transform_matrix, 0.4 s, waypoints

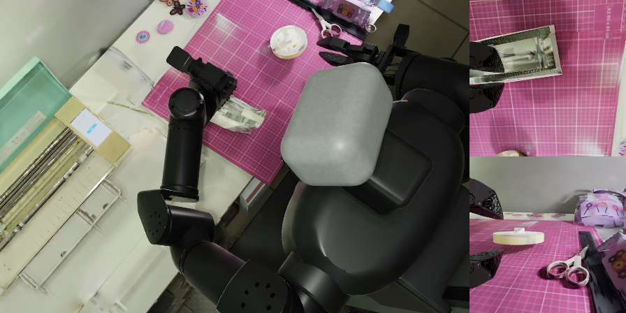R 291 -439 68, 92 14 -35, -35 -6 -93, 44. L 412 -152 87, 7 -29 -95, 3 -96 29, 13. Camera 94 226 1216, 16 -21 -96, -79 -61 0
right matrix: 0.148 -0.350 0.925 0.291 -0.989 -0.057 0.137 -0.439 0.005 -0.935 -0.355 0.068; gripper: 0.044
left matrix: 0.997 0.029 0.070 0.412 0.048 -0.955 -0.291 -0.152 0.058 0.294 -0.954 0.087; gripper: 0.013

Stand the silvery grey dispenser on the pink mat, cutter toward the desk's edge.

right matrix: 0.134 -0.352 0.926 0.313 -0.991 -0.052 0.123 -0.431 0.005 -0.934 -0.356 0.050
left matrix: 0.997 0.028 0.070 0.414 0.047 -0.958 -0.283 -0.154 0.059 0.285 -0.957 0.084; gripper: 0.027
